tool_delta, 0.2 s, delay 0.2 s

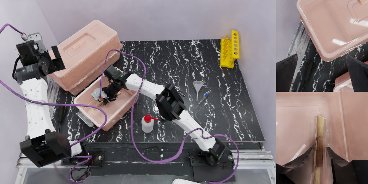R -218 903 469, -70 62 -34, -61 -29 74, 24. L -412 645 515, -27 59 76, 94 0 34, 91. Camera 941, -3 86 50, 100 3 0

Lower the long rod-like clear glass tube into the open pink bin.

R541484425494495508501 L500500500
